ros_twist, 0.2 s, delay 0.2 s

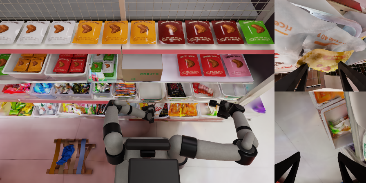R 301 -535 540, 11 -4 -99, 91 -39 12, 69. L 399 -13 337, 49 29 -82, -34 93 13, 55. Camera -106 33 1592, 47 2 -88, 2 -100 -1

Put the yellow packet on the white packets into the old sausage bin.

right_twist: {linear: {x: 0.000, y: 0.000, z: 0.000}, angular: {x: 0.00, y: 0.00, z: 0.00}}
right_gripper: {position: 0.070}
left_twist: {linear: {x: -0.036, y: -0.023, z: 0.018}, angular: {x: -0.13, y: 0.16, z: -0.08}}
left_gripper: {position: 0.015}
